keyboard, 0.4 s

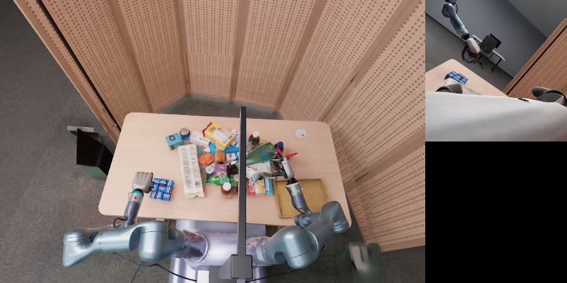R 258 1000 471, -99 -11 4, 9 -61 78, 93, tips -34 72 129, -47 156 131, -46 75 91, -54 66 72, -70 68 55. L -317 1157 420, 17 98 12, 7 -14 99, 32, tips -4 93 118, 12 124 139, 18 75 88, 38 80 89, 57 85 83. Camera 1308, 0 86 51, 100 -1 0

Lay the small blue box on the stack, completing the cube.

R> z7 L> a13 f56 s12 i4 e4 j8 x21
